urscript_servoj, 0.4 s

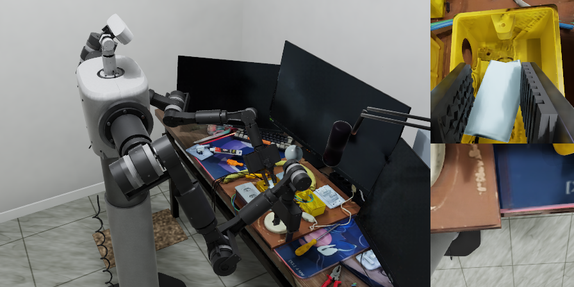R joints -70 76 99 -108 13 131 -6, 471 -416 97, -2 0 -100, 2 -100 0, 80. L joints 28 109 118 37 -40 -74 -126, 561 -147 92, 14 -55 -82, -99 -11 -9, 25. Camera -205 -1456 1307, 31 77 -56, 93 -37 0
servoj([-1.2237, 1.3234, 1.7317, -1.8803, 0.2255, 2.2788, -0.1048]) # right
rq_move(0) # right
servoj([0.4918, 1.9039, 2.0618, 0.6543, -0.7013, -1.2931, -2.1915]) # left
rq_move(174) # left

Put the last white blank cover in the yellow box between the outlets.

servoj([0.4819, 1.9086, 2.1271, 0.5725, -0.7691, -1.2208, -2.1671]) # left
rq_move(207) # left
